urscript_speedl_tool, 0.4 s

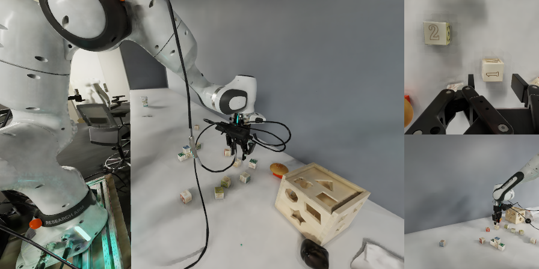R 155 392 552, 0 100 0, -68 0 73, 55. Camera 450, -2 45 89, 100 4 0

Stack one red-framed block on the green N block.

speedl(in_tool([-0.001, 0.001, -0.001, 0.00, 0.00, 0.00]), a=5)
rq_move(95)
